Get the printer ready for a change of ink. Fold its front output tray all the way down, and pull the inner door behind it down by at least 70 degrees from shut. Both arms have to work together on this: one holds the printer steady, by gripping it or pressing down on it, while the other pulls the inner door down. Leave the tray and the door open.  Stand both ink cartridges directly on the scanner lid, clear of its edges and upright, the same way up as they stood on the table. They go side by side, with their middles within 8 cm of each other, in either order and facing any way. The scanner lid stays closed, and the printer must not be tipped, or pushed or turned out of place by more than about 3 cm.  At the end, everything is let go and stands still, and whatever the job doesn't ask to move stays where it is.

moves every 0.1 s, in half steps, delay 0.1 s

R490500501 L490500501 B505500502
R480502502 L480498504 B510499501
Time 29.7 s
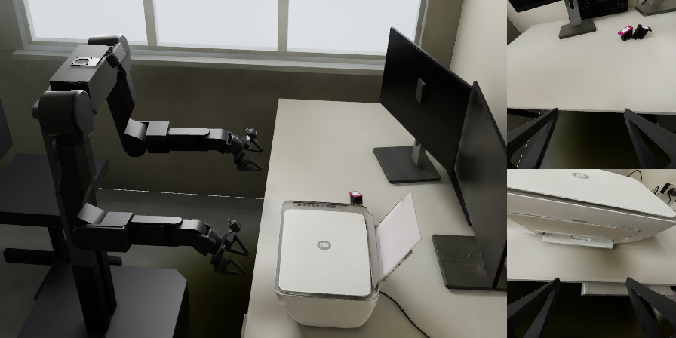C534 R498807574583553483490484402099e381784579 L512807714584554504495515401099e395784727

R472500503 L476494504 B515499500
R468502503 L470498505 B519498500
R472500503 L470498507 B520498500
R472498503 L473496508 B521498500
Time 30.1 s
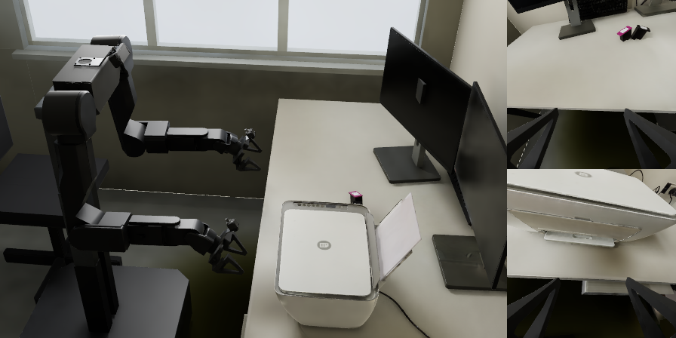C534 R497807575583553484491484402099e379784579 L511807713585553504495515401099e394784727

R470500503 L471496513 B521497500
R470500501 L471496515 B521497500
R470500501 L471496515 B521497500
R472500499 L471496515 B521497500
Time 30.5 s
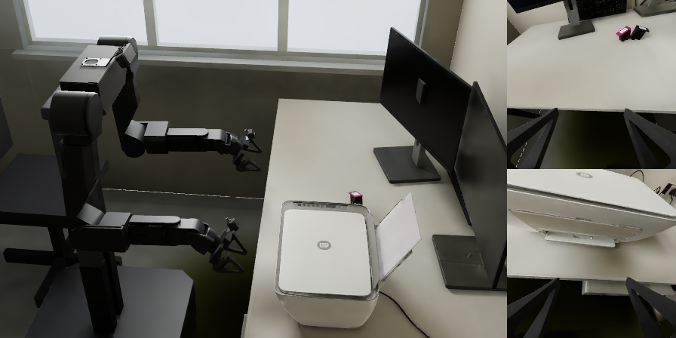C534 R497807575583553484492484402099e380784579 L511807712585553503495514401099e394784727

R470500499 L471496517 B521498500
R470500499 L471496517 B520498500
R470498499 L471494517 B520498500
R472500499 L471494517 B520497500
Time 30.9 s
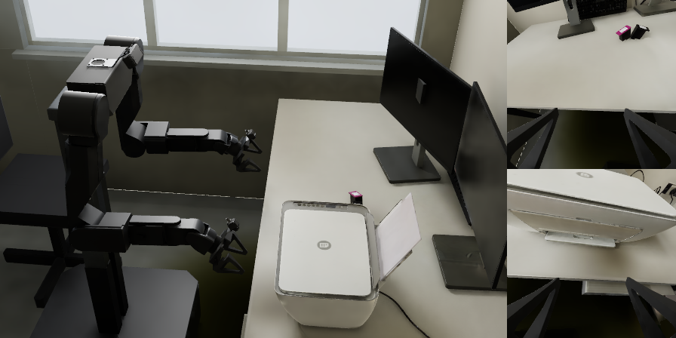C534 R497807575583553484492484402099e380784578 L511807712584554503495514401099e394784727

R472500499 L471494517 B521497500
R470500499 L471494517 B521497500
R470498499 L473494514 B521497500
R470498501 L473494516 B521497500
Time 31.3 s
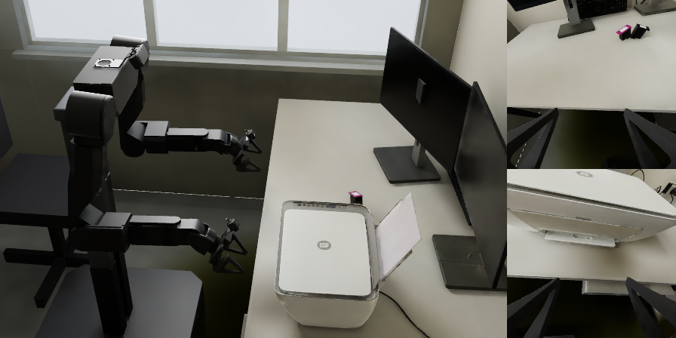C534 R497807575583553484492484402099e380783578 L511808712584554503495514401099e394784727

R472498501 L471494517 B521497500
R472498501 L471494517 B521497500
R472500501 L471496515 B521498500
R470500501 L473494514 B521498500
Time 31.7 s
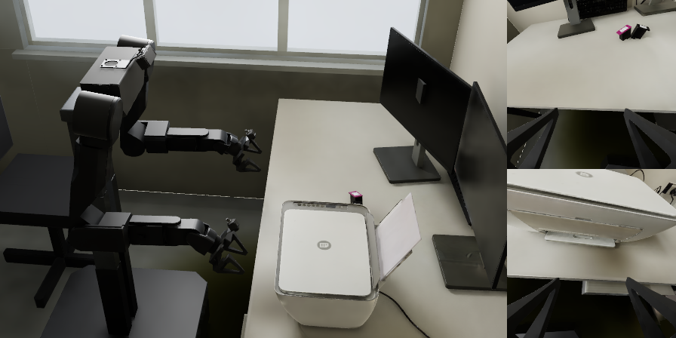C534 R497807575583553484492484402099e380782577 L511808712584554503495514401099e394783726

R470500501 L471494515 B521498500
R470498501 L471494517 B520497500
R472498501 L471494517 B520497500
R472498501 L473494514 B520497500
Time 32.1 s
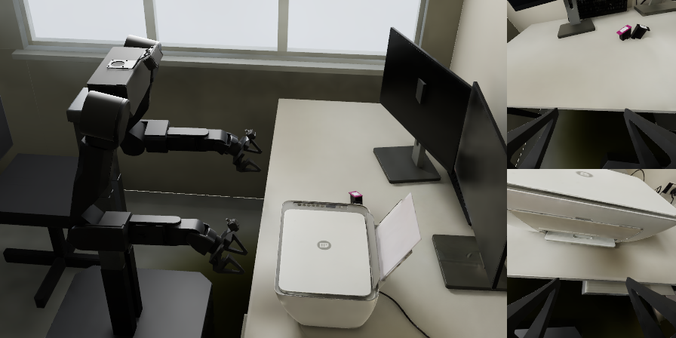C534 R497807575583553484492484402099e380781577 L511808713584554503495514401099e394782726

R470500503 L473492514 B521497500
R470500503 L471494515 B521497500
R470500503 L471494515 B521497500
R472498501 L473494514 B521498500
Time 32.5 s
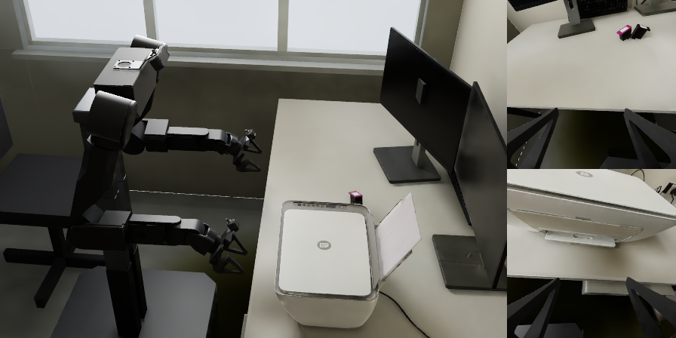C534 R497807575583553484492484402099e380780577 L511808713584554504495514401099e394780726

R470498501 L473494512 B521498500
R470500501 L473494514 B521498500
R470500501 L471494515 B521497500
R472500501 L471494515 B521497500
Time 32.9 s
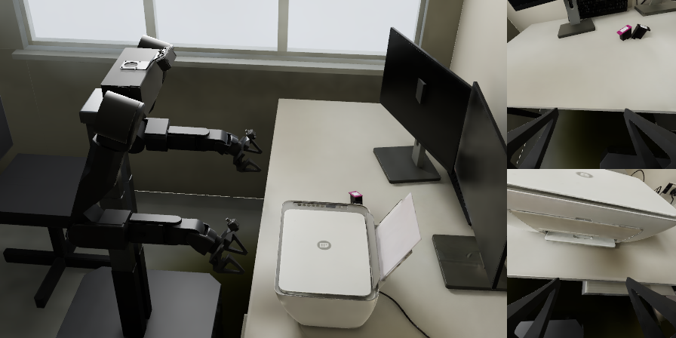C534 R497807575583553484492484402099e380779577 L512808713584554504495514401099e394779726

R472498501 L471494513 B520497500
R470498501 L473494512 B520497500
R470498501 L473494512 B520497500
R470500501 L473492514 B521498500
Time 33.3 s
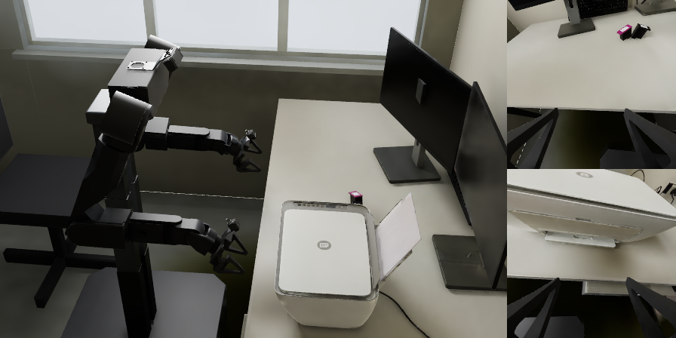C534 R498807575583553485492484402099e380777577 L512808713584554504495514401099e394777725

R470500501 L471494513 B521498500
R470500501 L473494514 B521498500
R470498501 L473494512 B521497500
R472498501 L473492512 B521497500
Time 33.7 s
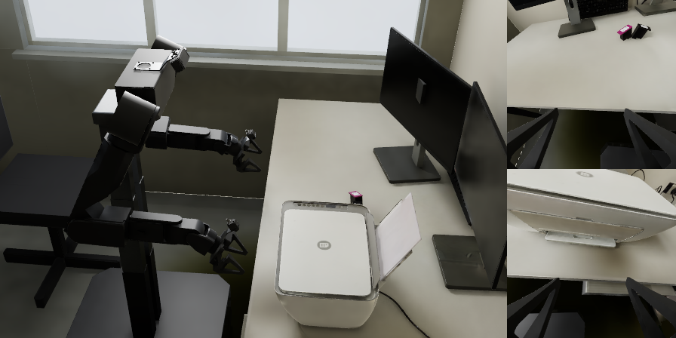C534 R498807575583553485492484402099e381775577 L512808713584554504496514401099e395774725

R472498501 L471492513 B521497500
R470500501 L473492512 B521497500
R470498501 L473494512 B521497500
R470500501 L473494512 B520497500
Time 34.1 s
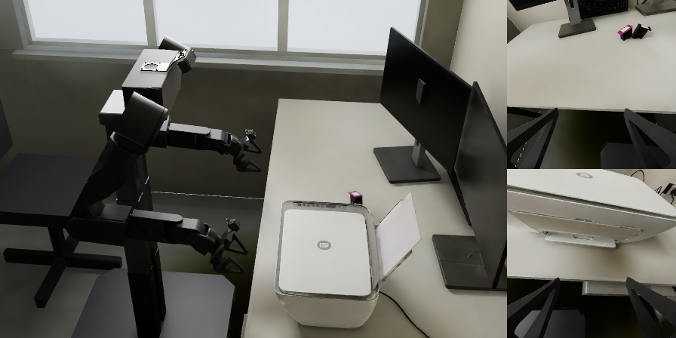C534 R498807575583553485492484402099e381772577 L512808713584554504496514401099e395772725

R472498501 L471494513 B520497500
R470498499 L471494513 B520498500
R470500499 L473494512 B521498500
R470500499 L473494512 B521498500
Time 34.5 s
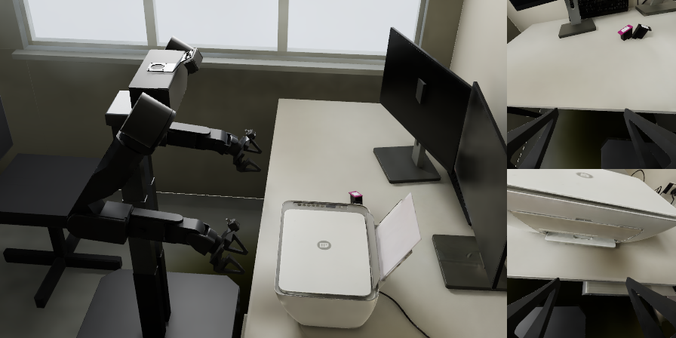C534 R498807575583553485492484402099e381770577 L511808713584554504496514401099e395769724

R472500501 L473494510 B521497500
R470498501 L473492510 B521497500
R470498501 L473494510 B521497500
R470498501 L473494510 B521497500
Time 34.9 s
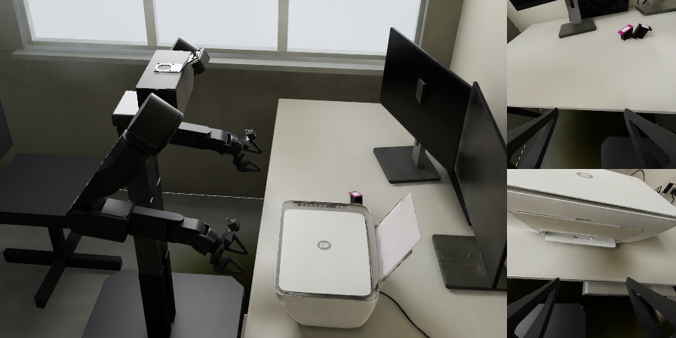C534 R498807575583553485492484402099e382767577 L512808713584554504496514401099e396766724

R472498501 L473494510 B521497500
R482498498 L483494508 B516498500
R490500495 L493492507 B511498500
R495498494 L498492504 B506499500
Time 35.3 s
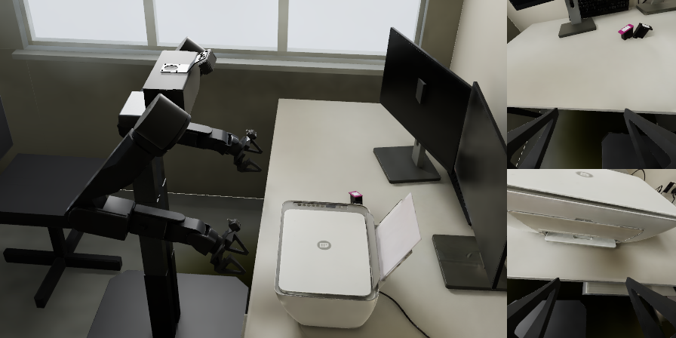C534 R499807575583553485492485402099e383764577 L512808713584554504496514401099e397763723

R495498494 L500492504
R495498494 L498494504
R500494498514506495500 L508478481498502502491
R504488504527510492500 L518464458497502506491
